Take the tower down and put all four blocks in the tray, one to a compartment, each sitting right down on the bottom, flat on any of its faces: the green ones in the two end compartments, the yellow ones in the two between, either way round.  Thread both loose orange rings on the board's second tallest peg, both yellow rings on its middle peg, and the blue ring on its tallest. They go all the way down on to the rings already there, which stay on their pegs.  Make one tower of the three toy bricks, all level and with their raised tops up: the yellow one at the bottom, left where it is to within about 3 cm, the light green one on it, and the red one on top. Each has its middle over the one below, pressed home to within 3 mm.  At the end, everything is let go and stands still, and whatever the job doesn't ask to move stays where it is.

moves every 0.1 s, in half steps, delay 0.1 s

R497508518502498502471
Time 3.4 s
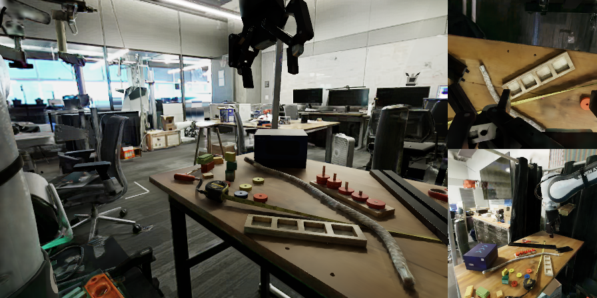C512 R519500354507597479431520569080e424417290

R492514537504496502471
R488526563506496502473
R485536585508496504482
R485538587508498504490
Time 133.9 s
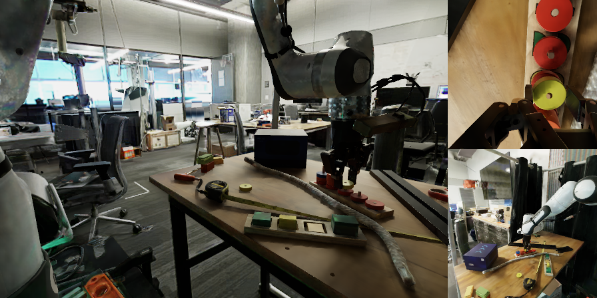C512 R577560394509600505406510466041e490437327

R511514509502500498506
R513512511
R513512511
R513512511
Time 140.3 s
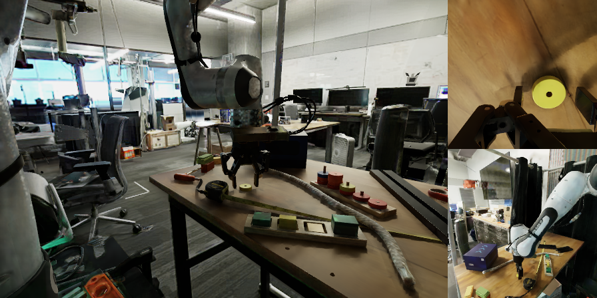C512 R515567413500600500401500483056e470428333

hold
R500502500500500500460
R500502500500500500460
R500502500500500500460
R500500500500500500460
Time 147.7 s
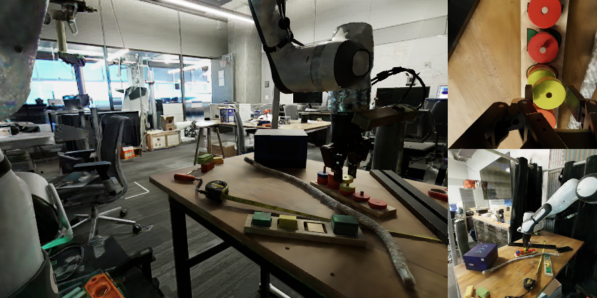C512 R577556395510599507406511467036e488435326

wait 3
R506502500
R510502497
R510502497
R508502500
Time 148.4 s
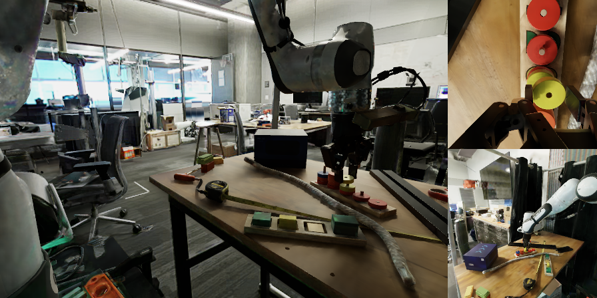C512 R577556394510599506406511467036e488435326

R506500502
R506500504
R506500504
R506500504
R506502504
R504502504
R502504504
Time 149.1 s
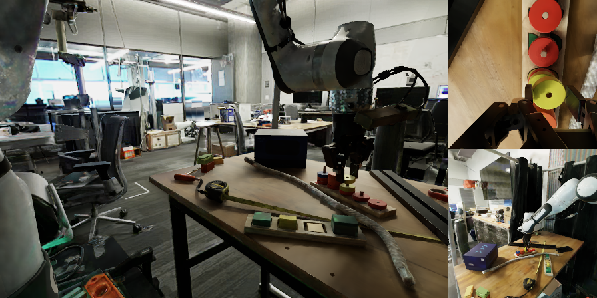C512 R578556394510599506406512467036e488435326

R502504504
R502504502
R500504502
R500504502
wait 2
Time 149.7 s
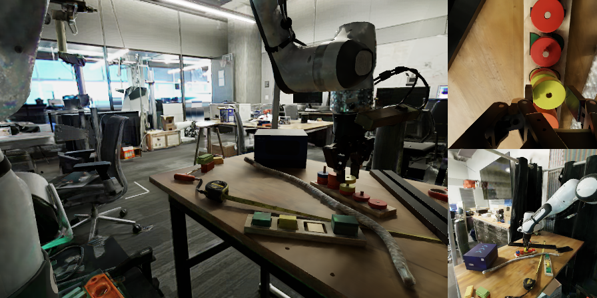C512 R578556394510599507406512467036e489436326

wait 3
R498504500
R498508500
R502510502
R506508504
R508506506
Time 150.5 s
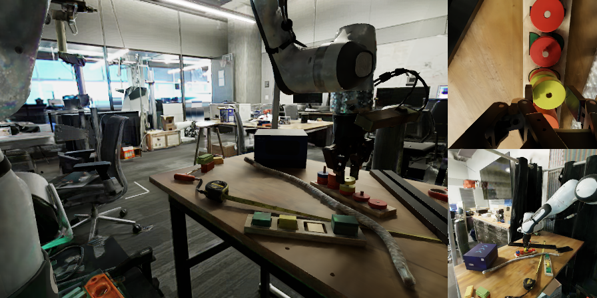C512 R578557394509599506406511467036e489436326

R510504507
R506504504
R502504500
hold
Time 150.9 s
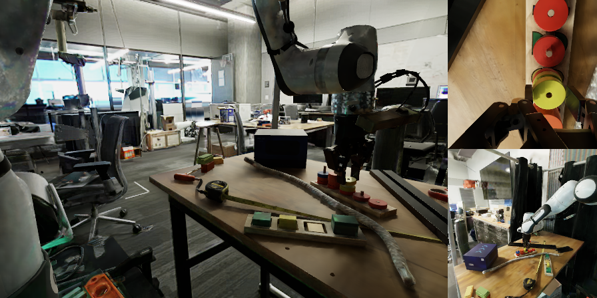C512 R579557395509599507406511467036e490437327

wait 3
R496504500
R494508498
R494508498500500498514
R494508498500500498512
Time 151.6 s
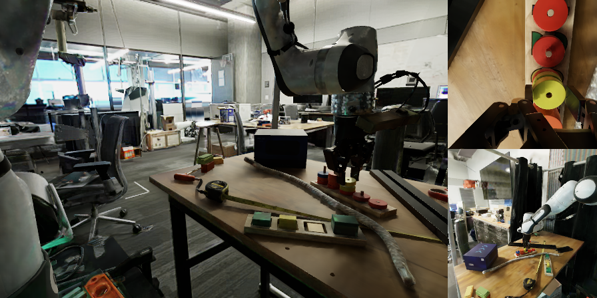C512 R579558395509599507406511467036e490437327

R496506498500500498512
R496504498500500498506
R496502500
hold
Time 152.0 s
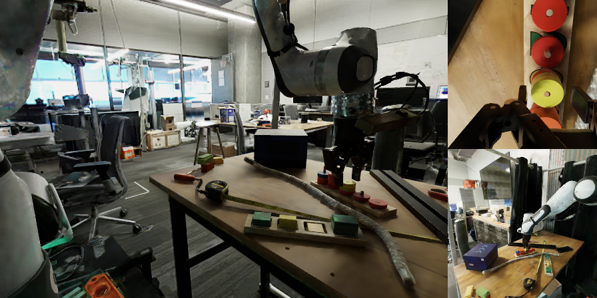C512 R578559395509599506406510467048e490437327

hold
hold
hold
hold
R500496498
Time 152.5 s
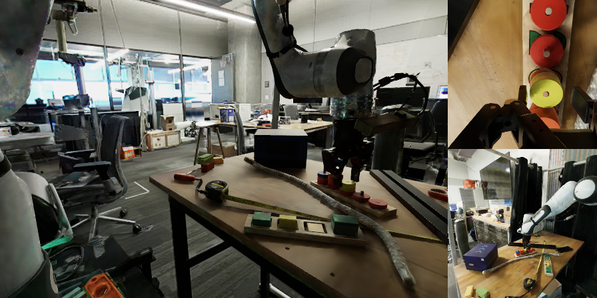C512 R578559395509599507406511467048e490437327

R496476500
R490456505498506500500
R465452520498512500500
R440454534496518502500
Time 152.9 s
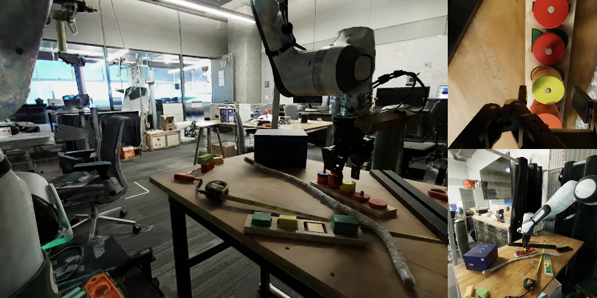C512 R578556396511599508406513468048e488436327

R418464541496522504500
R407474546494522506500
R406482542494522506500
R408484538494524506500
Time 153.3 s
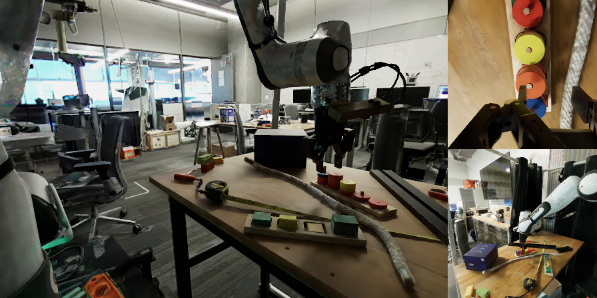C512 R567552406511599507404512476048e483433329

R431488524494520506500
R433488522494520506500
R431488526494520504500
R422488533494522504500
